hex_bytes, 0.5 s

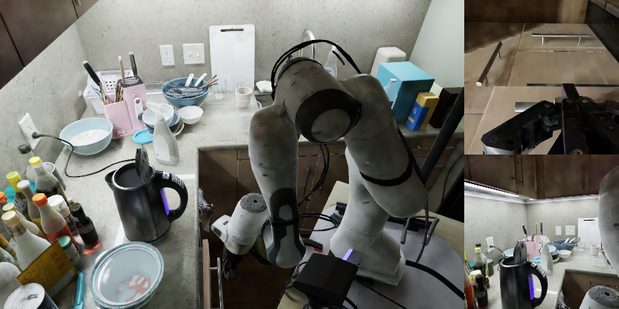R -23 914 528, -24 97 -1, 10 1 -99, 0. Camera 984, 0 62 78, 100 0 0

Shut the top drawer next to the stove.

5EE8008BD7FE6DE7F4FFF
